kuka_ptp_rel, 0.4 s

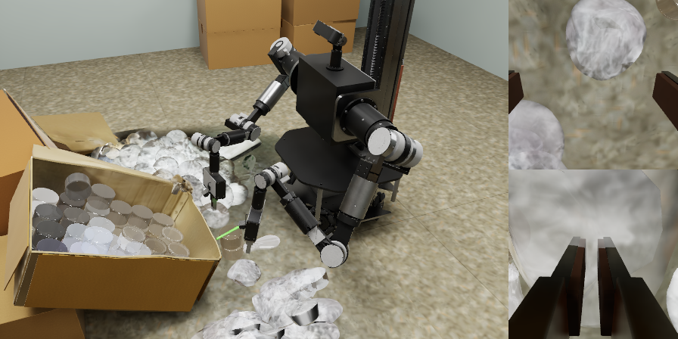R joints 146 -112 -113 -49 10 100 25, 518 -16 156, 9 9 -99, 14 -99 -8, 6. L joints -120 -74 139 -118 -33 115 -32, 471 320 229, 12 -7 -99, -51 -86 0, 74. Camera 881 1466 1391, -29 -77 -56, -94 35 0

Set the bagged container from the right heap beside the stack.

R: PTP_REL {A1 -2.95, A2 -2.17, A3 3.06, A4 5.77, A5 -6.77, A6 -5.02, A7 -3.87}
R: GRIP(0.5)
L: GRIP(73.6)
